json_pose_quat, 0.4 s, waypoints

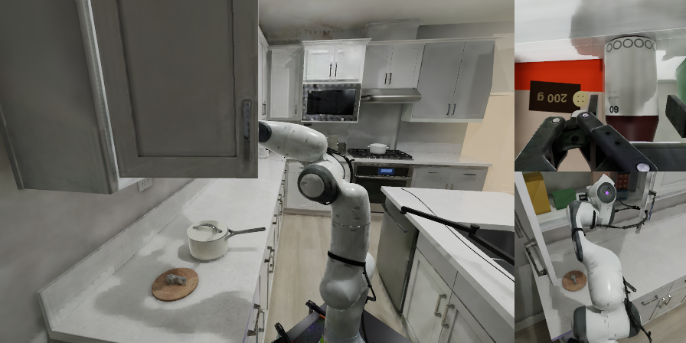R 698 267 604, 76 43 -48, -49 87 0, 65. Camera -312 622 723, 75 -60 -27, -62 -78 0
{"arm": {"position": [0.698, 0.267, 0.604], "rotation": [0.492, -0.218, 0.833, 0.130], "gripper": 0.065}}

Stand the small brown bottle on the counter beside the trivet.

{"arm": {"position": [0.698, 0.266, 0.604], "rotation": [0.491, -0.218, 0.833, 0.130], "gripper": 0.008}}
